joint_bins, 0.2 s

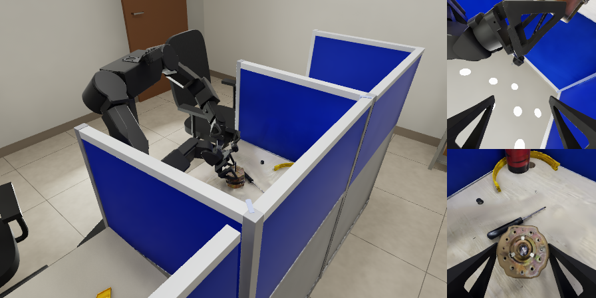R joints -46 20 90 -103 -56 -63 33, 431 0 74, 67 27 -70, 37 -93 0, 84. L joints 17 -46 -58 94 -121 24 -41, 367 121 176, 58 -71 39, 80 43 -41, 94. Camera 732 -1009 912, -27 78 -56, 94 33 0

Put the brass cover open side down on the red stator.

128 128 128 128 128 129 128 152 128 128 128 128 128 128 128 239
